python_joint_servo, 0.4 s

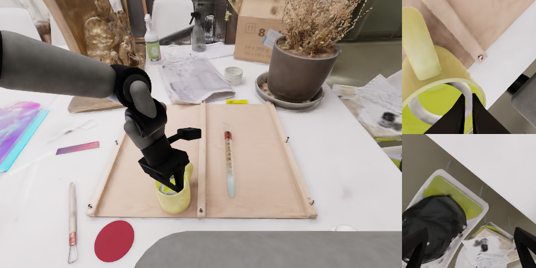R joints -94 61 -88 -26 28 -85 -99, 378 -519 309, 0 0 -100, 77 64 0, 89. L joints -95 52 -105 -110 102 54 -14, 291 119 94, -27 -33 -91, -57 -70 42, 7. Torso joints 512. Base. Camera 65 60 503, 69 1 -72, 1 -100 -1
right.servo_j([-1.642, 1.071, -1.531, -0.456, 0.481, -1.483, -1.732])
right.gripper.move(0.089)
left.servo_j([-1.666, 0.900, -1.836, -1.915, 1.773, 0.943, -0.241])
left.gripper.move(0.007)
torso.move(0.512)
base.move(0.000, 0.000, 0.000)

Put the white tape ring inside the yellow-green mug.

left.servo_j([-1.638, 0.885, -1.843, -1.903, 1.764, 0.917, -0.229])
left.gripper.move(0.000)
base.move(0.000, 0.000, 0.001)
